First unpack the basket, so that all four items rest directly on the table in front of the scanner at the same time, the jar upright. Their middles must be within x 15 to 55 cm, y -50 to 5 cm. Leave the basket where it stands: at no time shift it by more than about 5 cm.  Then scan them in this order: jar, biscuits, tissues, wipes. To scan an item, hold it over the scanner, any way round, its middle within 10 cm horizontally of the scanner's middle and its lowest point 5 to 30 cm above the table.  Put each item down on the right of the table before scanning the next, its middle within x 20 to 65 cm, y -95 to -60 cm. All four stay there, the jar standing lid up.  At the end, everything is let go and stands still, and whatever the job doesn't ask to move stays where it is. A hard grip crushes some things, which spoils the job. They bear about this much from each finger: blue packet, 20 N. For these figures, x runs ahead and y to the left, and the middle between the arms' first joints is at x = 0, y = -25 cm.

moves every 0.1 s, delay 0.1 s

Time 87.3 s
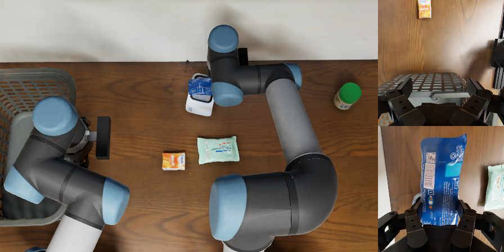C571 R528817393500600500503500400053 L439765324500600500502500400085

R609509465
R610509464
R611509464
R611509464
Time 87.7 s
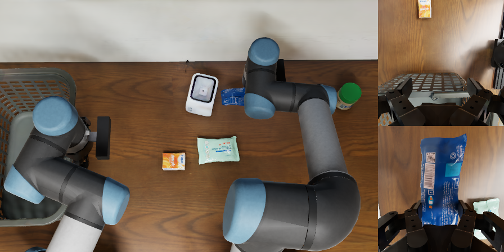C571 R554819385500600500503500400053 L439765324500600500502500400085

R611509464
R611512464
R610516464
R601528466
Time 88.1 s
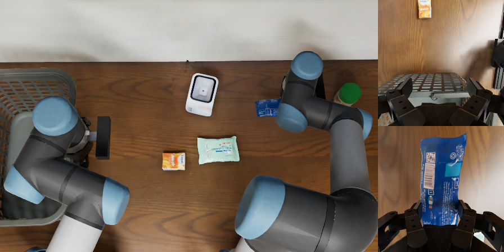C571 R581822376500600500503500400053 L439765324500600500502500400085

R592539469
R572552475
R556563480
R536563486
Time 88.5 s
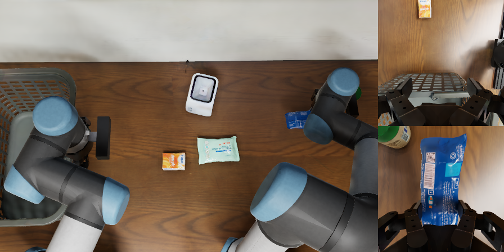C571 R602831370500600500503500400053 L439765324500600500502500400085

R522560491
R512549494
R505540496
R502527497
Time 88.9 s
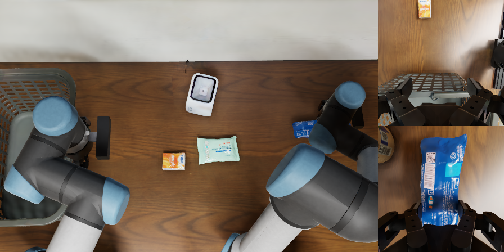C571 R608844368500600500503500400053 L439765324500600500502500400085

R500517498
R499510498500500500520
R499506499500500500520
R499504499500500501520
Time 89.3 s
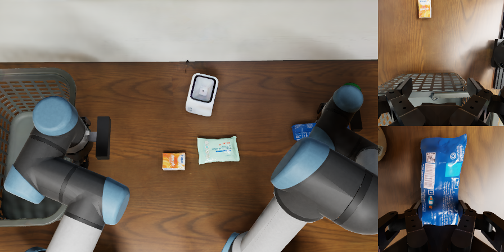C571 R608848368500600500503500400053 L439765324500600500502500400085

R499503499500500501520
R499503499500500501512
R499502499
hold
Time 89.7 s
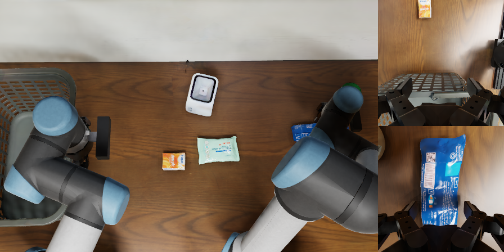C571 R608848368500600501503501400073 L439765324500600500502500400085

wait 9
R498486499
R496473499
R480457496
R464444493500500501500
